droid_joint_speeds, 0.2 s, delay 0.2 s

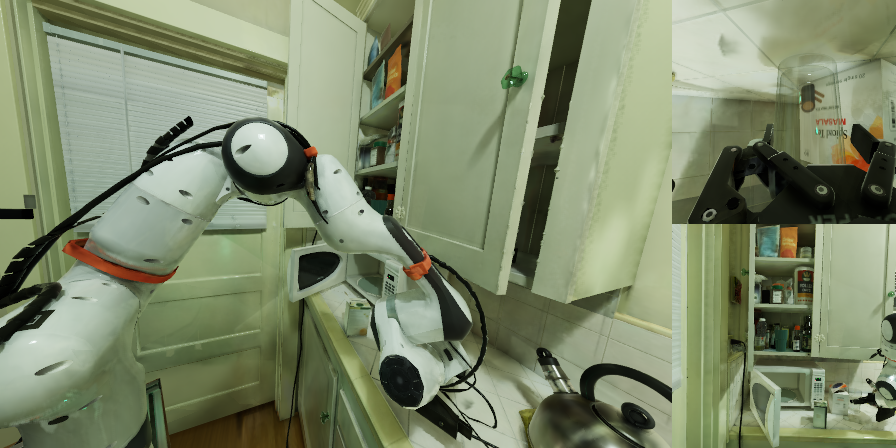R joints -13 31 -20 -118 131 132 -147, 648 -294 79, 91 6 -42, -6 100 0, 85. Camera 59 -418 496, 71 69 -13, 70 -71 7

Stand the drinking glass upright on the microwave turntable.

[0.02, 0.01, -0.02, -0.01, 0.04, -0.03, 0.00, 0.05]
